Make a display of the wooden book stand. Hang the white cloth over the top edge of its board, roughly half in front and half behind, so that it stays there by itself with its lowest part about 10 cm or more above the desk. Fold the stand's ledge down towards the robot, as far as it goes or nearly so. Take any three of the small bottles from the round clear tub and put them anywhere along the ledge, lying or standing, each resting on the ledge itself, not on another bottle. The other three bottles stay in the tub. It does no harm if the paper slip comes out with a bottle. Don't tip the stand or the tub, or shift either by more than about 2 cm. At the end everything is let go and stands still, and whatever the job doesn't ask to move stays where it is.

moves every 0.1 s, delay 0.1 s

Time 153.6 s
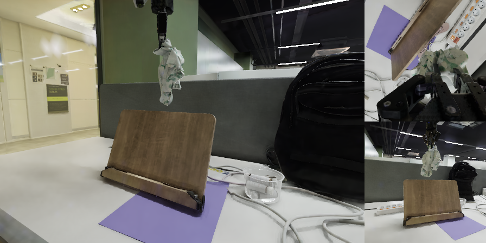C507 R486457413500600500495500600023e437401305

R514498482500528500490
R514498481500528500490
R514498482500529500490
R514498482500529500490
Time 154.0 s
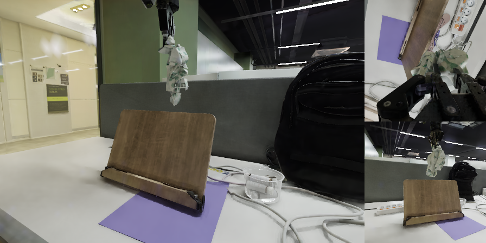C507 R490456409500600500520500598023e436400303

R514498482500528500490
R514498483500528500490
R513498484500527500490
R511498486500524500490
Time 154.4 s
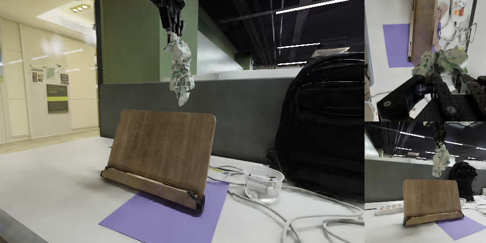C507 R495456404500600500547500588023e436399300

R508498488500520500490
R504498493500514500490
R503498494501511500490
R503498494501511500490
